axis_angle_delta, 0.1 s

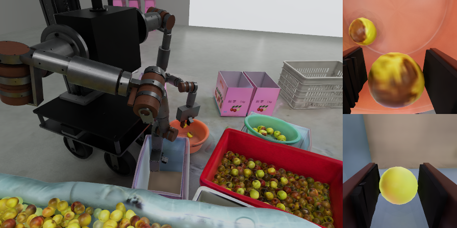R 365 -101 134, -10 9 -99, 34 -93 -12, 32. L 363 286 135, -15 -2 -99, -49 -87 9, 43. Base. Camera 741 -725 952, -35 75 -56, 90 43 0

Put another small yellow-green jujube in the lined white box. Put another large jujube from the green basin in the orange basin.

right position: -0.1 0.1 -1.1; rotation: 0.31 0.07 -0.95 0.2; gripper: 2.6
left position: -0.7 -0.1 -0.9; rotation: -0.05 0.97 -0.22 0.8; gripper: 3.7
base: 0.0 0.0 0.0
